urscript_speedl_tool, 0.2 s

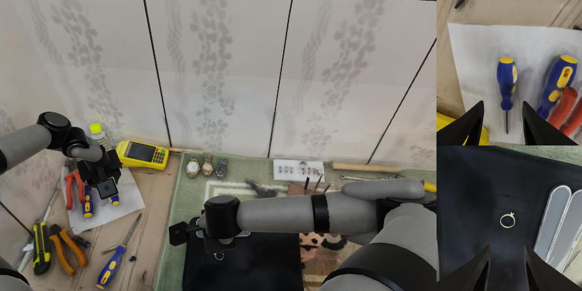R 5 721 306, 0 100 1, -17 -1 99, 32. L -303 710 475, 0 100 -1, -88 0 -47, 38. Camera 792, 1 75 66, 100 -1 0

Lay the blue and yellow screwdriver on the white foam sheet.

speedl(in_tool([0.000, 0.002, 0.001, 0.00, 0.00, 0.00]), a=5) # right
rq_move(162) # right
speedl(in_tool([0.001, 0.002, -0.003, 0.00, 0.00, 0.00]), a=5) # left
rq_move(144) # left
